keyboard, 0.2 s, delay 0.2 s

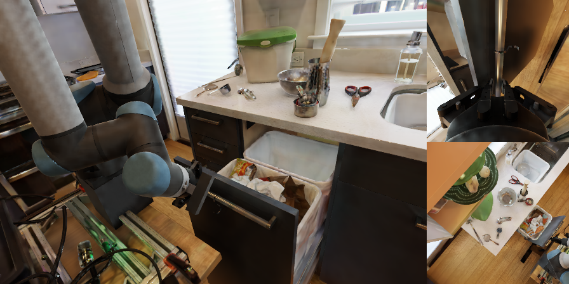R -112 440 506, 14 72 68, -50 64 -58, 20. Camera 369, -7 51 86, 99 13 0

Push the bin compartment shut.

> d6 w6 x1
